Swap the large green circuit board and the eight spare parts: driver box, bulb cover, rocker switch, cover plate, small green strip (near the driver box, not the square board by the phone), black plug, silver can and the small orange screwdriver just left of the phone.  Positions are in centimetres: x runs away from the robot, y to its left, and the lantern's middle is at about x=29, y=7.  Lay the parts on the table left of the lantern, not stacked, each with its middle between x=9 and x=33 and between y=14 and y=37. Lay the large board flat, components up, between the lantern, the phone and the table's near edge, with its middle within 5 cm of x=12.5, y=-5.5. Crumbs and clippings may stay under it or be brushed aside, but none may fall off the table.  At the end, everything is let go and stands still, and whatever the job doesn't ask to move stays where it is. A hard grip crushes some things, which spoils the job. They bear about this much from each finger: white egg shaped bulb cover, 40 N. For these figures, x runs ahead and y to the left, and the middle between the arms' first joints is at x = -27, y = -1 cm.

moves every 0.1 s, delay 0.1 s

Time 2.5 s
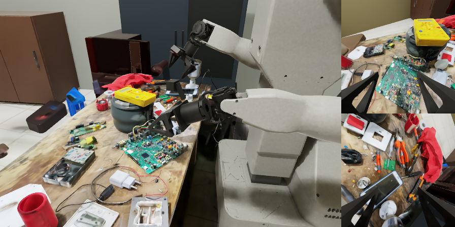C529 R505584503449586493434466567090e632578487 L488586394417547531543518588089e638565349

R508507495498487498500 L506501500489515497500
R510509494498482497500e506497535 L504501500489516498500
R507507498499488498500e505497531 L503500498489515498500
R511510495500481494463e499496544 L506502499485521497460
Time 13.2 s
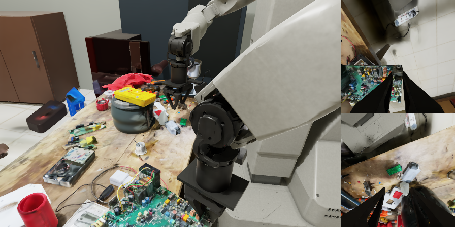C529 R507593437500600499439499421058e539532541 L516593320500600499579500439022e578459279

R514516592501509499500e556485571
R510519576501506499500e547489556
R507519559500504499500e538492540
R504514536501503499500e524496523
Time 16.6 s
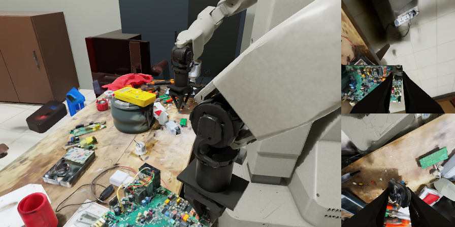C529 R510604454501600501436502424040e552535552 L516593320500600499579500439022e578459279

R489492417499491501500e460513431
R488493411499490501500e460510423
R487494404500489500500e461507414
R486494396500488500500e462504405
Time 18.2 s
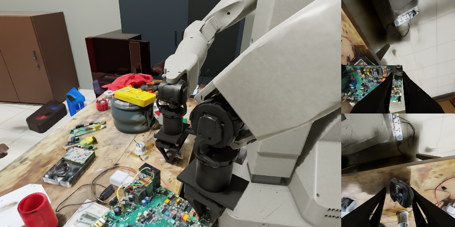C529 R500611385501600500455500411054e532544488 L516593320500600499579500439022e578459279

R498499501
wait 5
R496489499
R491478499
R486470505499498501500
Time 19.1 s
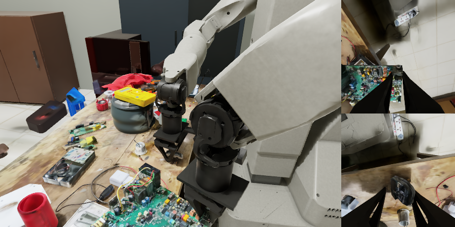C529 R499609386501600501454501411055e531543488 L516593320500600499579500439022e578459279

R486468511499496502500
R496477533500491502500
R505487550501488503500
R515494565501487503514
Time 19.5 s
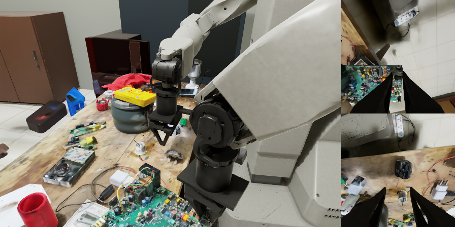C529 R496597391498600499462498407055e528538496 L516593320500600499579500439022e578459279

R521500570502487503514
R526501571501488503508e515492573
R529500572500488502500e522492575
R526502569500491502500e526494570
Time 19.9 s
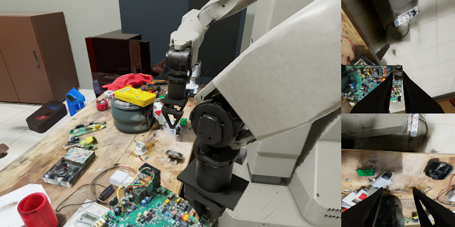C529 R503597414495600500476499403068e531536519 L516593320500600499579500439022e578459279

R525506566501493501500e531497565
R521512552501496500500e529502548
R516517535e525506532
R511513515
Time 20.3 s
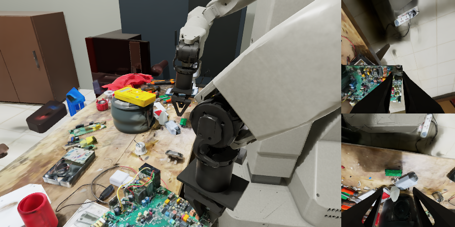C529 R508598434492600500483499401068e538534537 L516593320500600499579500439022e578459279

R507505499
R504500495
R502500496
R502500498
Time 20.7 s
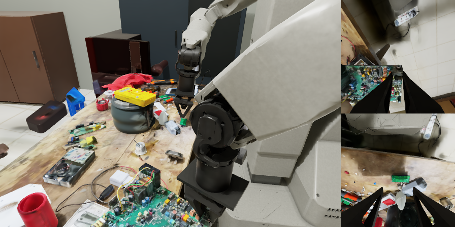C529 R511601436493600501483500401068e542536540 L516593320500600499579500439022e578459279

R502500498
R502500498
R501500499
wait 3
R501508498
R502515496
R501521497
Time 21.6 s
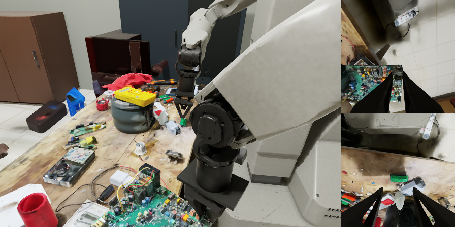C529 R510602435492600500484498401068e542537540 L516593320500600499579500439022e578459279

R503525499e513518494
R501521501e515518495
R503518500
R503510500500501499494
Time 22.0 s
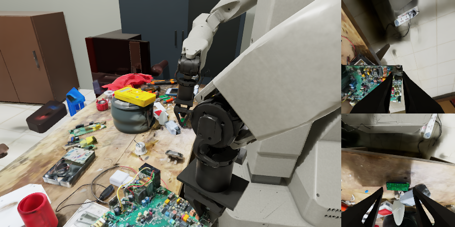C529 R511610435493600500484499401068e545541538 L516593320500600499579500439022e578459279

R499504500500501500494
R499501500500500500489
R498501501500500500489e504504499
R499500500500500500489e504504499
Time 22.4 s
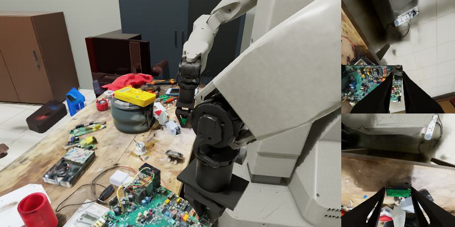C529 R511611434493600500484499401056e546542537 L516593320500600499579500439022e578459279

R500501501500501500489
R501502501501500500494
R500501501501500500494
R500500500500500500494
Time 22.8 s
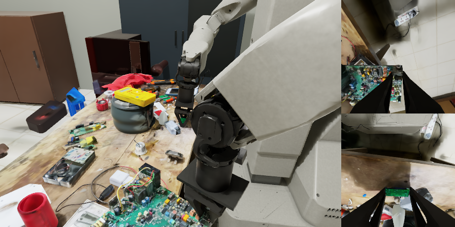C529 R511611434493600500484499401053e547543537 L516593320500600499579500439022e578459279

R500500500500500500505
R500500500
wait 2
R500491498
R500481496
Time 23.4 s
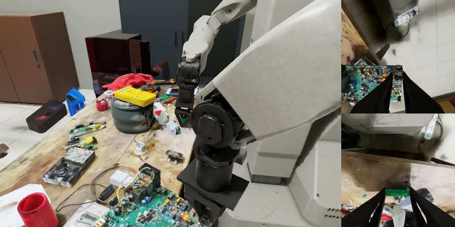C529 R511611435493600501484499401053e546543537 L516593320500600499579500439022e578459279

R494474483
R487471471499501501500
R475477452499505501500
R470485441499507501500
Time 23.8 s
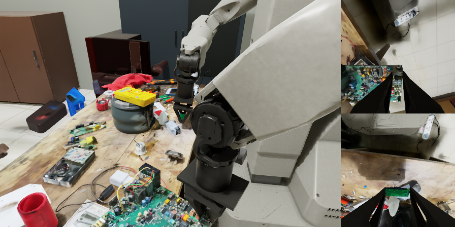C529 R508603428494600501482500402053e543543531 L516593320500600499579500439022e578459279

R467494434499509501500
R466497430499510500500e473496429
R466502431499509500500e476493428
R462504433500508501500e479491427
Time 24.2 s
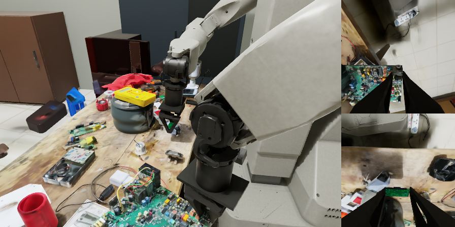C529 R498602408494600501471499404053e535544511 L516593320500600499579500439022e578459279

R469513445500505501500e487494437
R479522455e495498447
R490523473e500501467
R498519488
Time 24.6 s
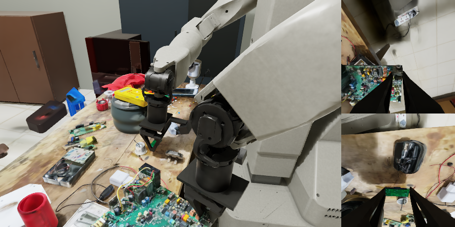C529 R486607390492600501466498406053e530542491 L516593320500600499579500439022e578459279

R500512501
R498506503
R499501501500500500516
R499500500500500500516
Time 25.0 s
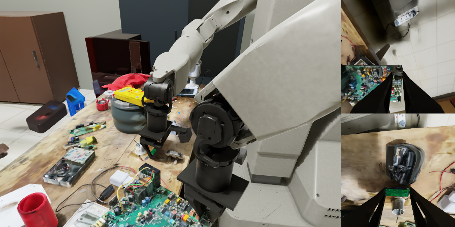C529 R487611389493600501465499406055e531543488 L516593320500600499579500439022e578459279

R499500500500500500511
hold
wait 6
R504489506
R508480510
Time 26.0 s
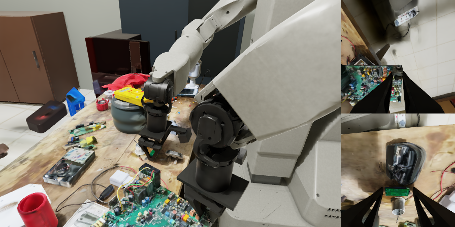C529 R487611389493600501466499406068e531543489 L516593320500600499579500439022e578459279

R515476529500496501500
R516476546499493502500
R518483566500486504500
R518490576500480505500e509487585
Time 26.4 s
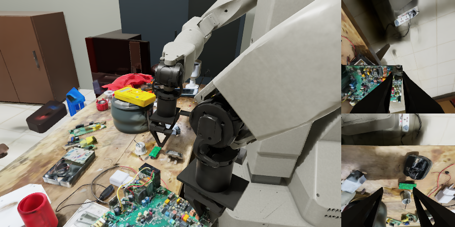C529 R494602398492600499473497404068e531541501 L516593320500600499579500439022e578459279

R518493581500473507494e515482592
R517492587499467508494e524479598
R513491594499461510489e533474605
R511492604499456511489e543469612
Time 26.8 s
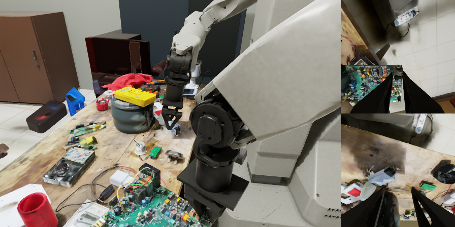C529 R498600417486599495498495400060e534538524 L516593320500600499579500439022e578459279

R509492613499452511489e554462617
R508492621500448512489e563454621
R507493631501447511489e570445621
R506493640502446511489e575435620
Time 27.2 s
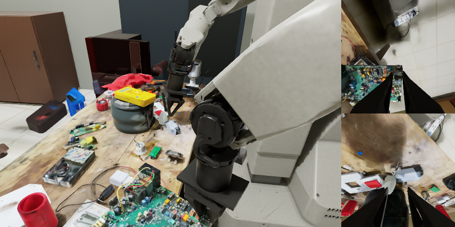C529 R496599435478597486528493404042e542532544 L516593320500600499579500439022e578459279

R506496643504451509493e576435611
R506499645505457506500e577436601
R508505633507465503500e570446584
R509511619508473501500e562457567
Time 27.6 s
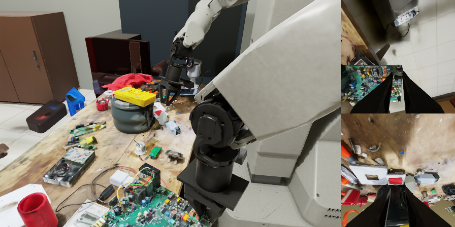C529 R493598453472593476555495416033e552523562 L516593320500600499579500439022e578459279

R511511597508481499500e550467550
R511509573507488498500e537476535
R508505546505494498500e522486520
R501500517
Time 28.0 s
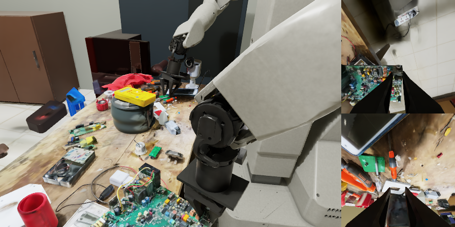C529 R496602479477595477570500429033e564515576 L516593320500600499579500439022e578459279

R499498496
R500497493
R499498497
R499498498
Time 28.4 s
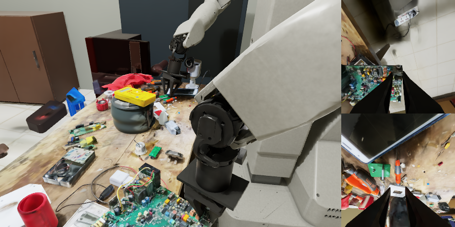C529 R496602480478595478571500429033e566514577 L516593320500600499579500439022e578459279

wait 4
R504504503501499501500
R508508506502498502500
R505517504
R501524501
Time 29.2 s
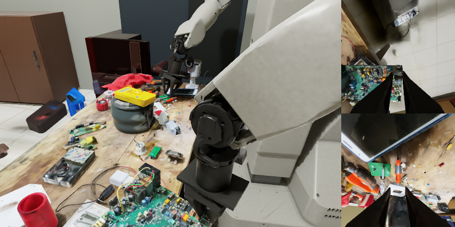C529 R497603481476594478572502431033e567514577 L516593320500600499579500439022e578459279

R497523499e501518492
R499518494e502519491
R504513495
R507509499
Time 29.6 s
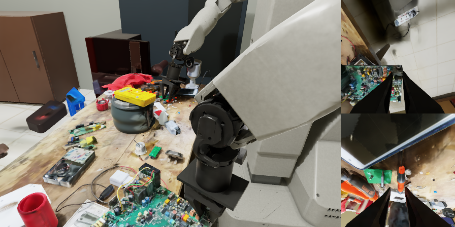C529 R495609480475594478572503430033e567518575 L516593320500600499579500439022e578459279

R503504501501500499494
R501502501501500500494
R501502501501500500489
R501502501500500500489
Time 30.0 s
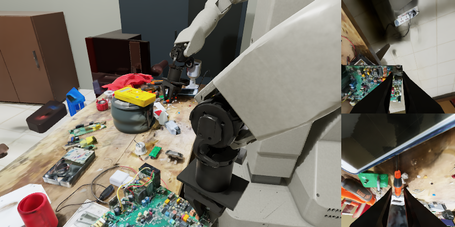C529 R496610480476595478572503430025e567519575 L516593320500600499579500439022e578459279

R501502501500500499489
R500501501500500499491
R500501501500500500492
R500501501501500500492
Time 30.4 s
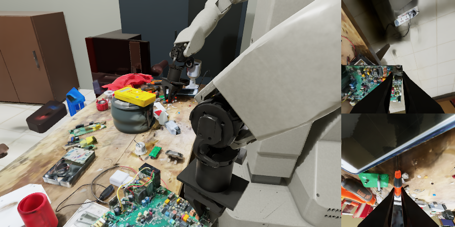C529 R496610480476595478572502430015e567519575 L516593320500600499579500439022e578459279

R501501501500500500495
R500501501500500500504
R502496493496500503500
R503491486493500507500
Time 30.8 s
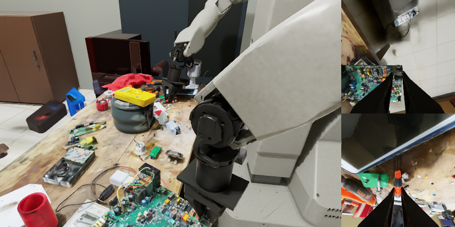C529 R495610480475594478572503430015e567519575 L516593320500600499579500439022e578459279

R506485482495499505500
R508482484
R505474469e493509491
R505468452e484514483
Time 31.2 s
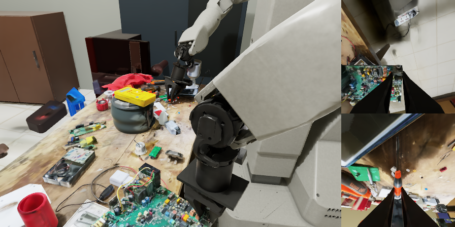C529 R498606475471592475572504430015e568521575 L516593320500600499579500439022e578459279

R509471432497503500500
R515478423496505498500
R512483419496509498500e463531451
R508484418496511499500e458526444
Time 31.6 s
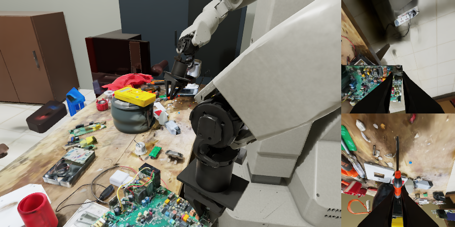C529 R498595453468592476565504424015e560529564 L516593320500600499579500439022e578459279

R496482416496516500500e455526433
R486480411496520501500e456530420
R477484407497524499500e458532405
R475488410497524498500e464531402
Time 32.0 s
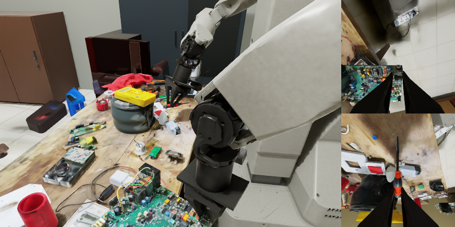C529 R497592432464591479553501415015e548537547 L516593320500600499579500439022e578459279

R477491419498522497500e471528409
R473496422498523496500e475525407
R475498432498520496500e480519418
R463501428498523495500e480515407
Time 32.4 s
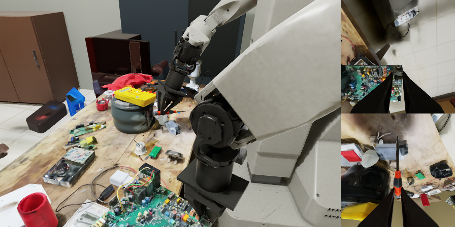C529 R489590414462591485536500407015e540543527 L516593320500600499579500439022e578459279

R449508428499524494500e480509401
R437514428499524493500e481501393
R429524433499523492500e482495393
R424532437499521492500e484488392
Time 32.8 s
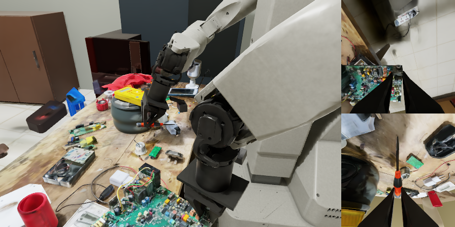C529 R476593399463593492518498402015e535546505 L516593320500600499579500439022e578459279

R431540448499516494500e488486404
R439546458499512495500e491485415
R453541471500508497500e495487435
R468534482500505499500e498490454
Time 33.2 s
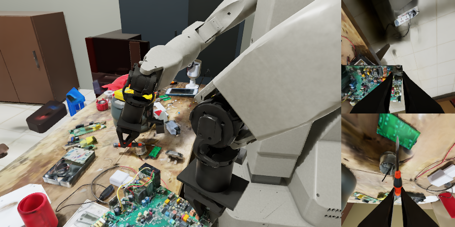C529 R460605387468595495504497400015e532544484 L516593320500600499579500439022e578459279

R484519491e499494475
R497505496
R500501500500500499516
R500501501500500500516
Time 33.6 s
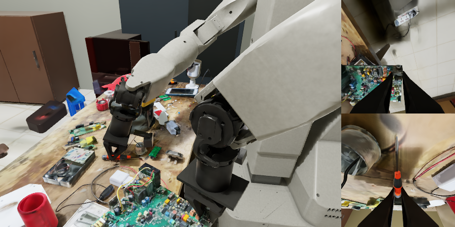C529 R453610383468595496501496400017e532542474 L516593320500600499579500439022e578459279

R500500500500500500511
hold
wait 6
R508489501
R516477503
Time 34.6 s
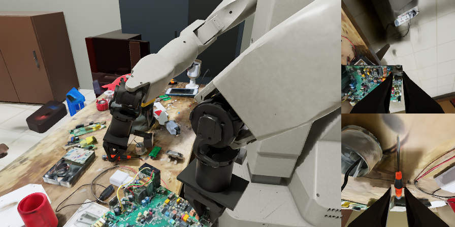C529 R454610384468595497501497400030e532542475 L516593320500600499579500439022e578459279

R535468509499501501500
R549466518500502503500
R560476531501504504500
R564484540502506506500
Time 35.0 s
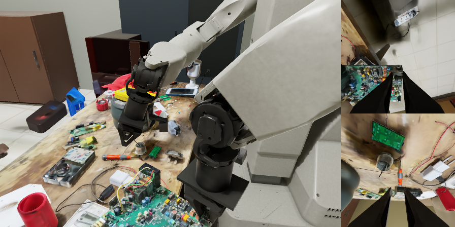C529 R467596387465594498499497400030e533545486 L516593320500600499579500439022e578459279

R557493552503506508518
R549498561502507508518
R535501571503507507511
R529502578503507507500e523499572
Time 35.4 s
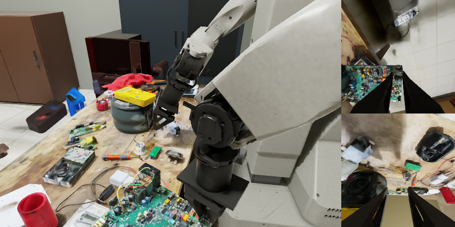C529 R488592404455589504492500400047e541551506 L516593320500600499579500439022e578459279

R521505576502505506500e522494570
R516507574502504504500e524491568
R507511559501503502500e520491553
R501514545e515492538
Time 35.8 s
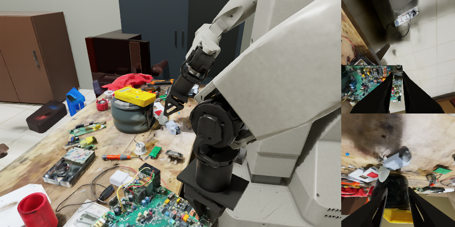C529 R494593427450586508486501401047e548550527 L516593320500600499579500439022e578459279

R500511524
R500504506
R501499495
R501500496
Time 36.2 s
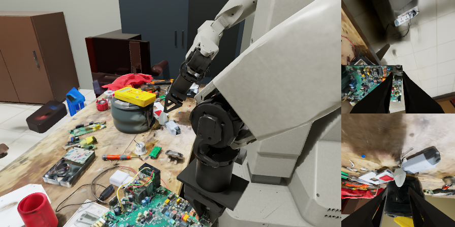C529 R494597437450586510484502401047e552548536 L516593320500600499579500439022e578459279

hold
hold
hold
R496507501501501502500
R493514502501502503500
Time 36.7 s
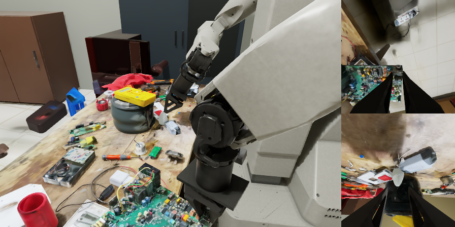C529 R494597436449586510484502401047e552549535 L516593320500600499579500439022e578459279

R491520503
R490521503
R490516503
R492511502
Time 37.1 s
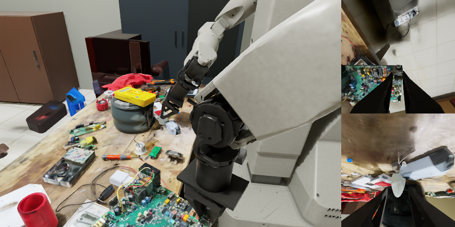C529 R490604437448585511483502402047e552550534 L516593320500600499579500439022e578459279

R496506500
R499503499
R500501499500500500495
R500501500500500500495
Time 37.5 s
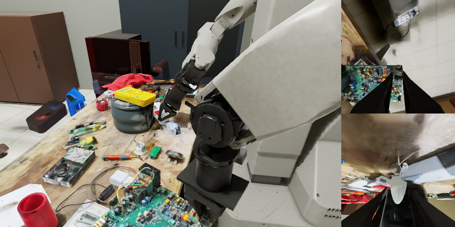C529 R489606437448585511482502402047e552550534 L516593320500600499579500439022e578459279

R500501500500499500492
R500501500500499500492
R500501501501500500492
R500500501500500500492
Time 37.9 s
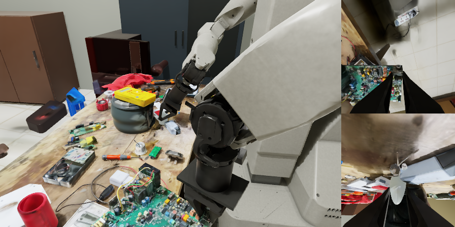C529 R489606437448585510483502401035e552550534 L516593320500600499579500439022e578459279

R500500500500500500492
R500500500500500500493
R500500500500500500494
R500500500500500500495
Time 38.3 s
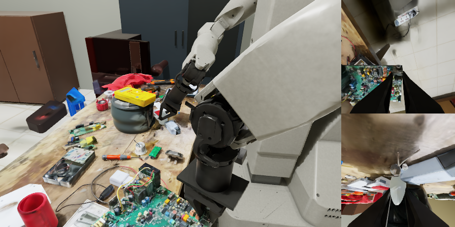C529 R489606437448585511483502402030e552550534 L516593320500600499579500439022e578459279

R503492499500500500495
R507484497500500500506
R511476486
R512472476
